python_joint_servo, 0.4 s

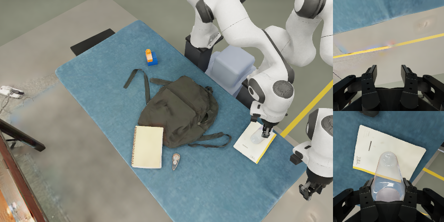R joints 38 48 36 -81 -20 128 92, 296 447 148, -10 18 -98, -89 -46 0, 48. L joints 5 6 37 -123 23 149 85, 455 703 284, 12 45 -88, -96 27 1, 44. Camera 907 426 1093, -30 -35 -89, -75 66 0
right.servo_j([0.657, 0.833, 0.631, -1.415, -0.357, 2.237, 1.606])
right.gripper.move(0.048)
left.servo_j([0.094, 0.104, 0.654, -2.143, 0.395, 2.608, 1.487])
left.gripper.move(0.044)

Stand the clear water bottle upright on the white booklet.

right.servo_j([0.651, 0.833, 0.633, -1.415, -0.361, 2.238, 1.604])
right.gripper.move(0.008)
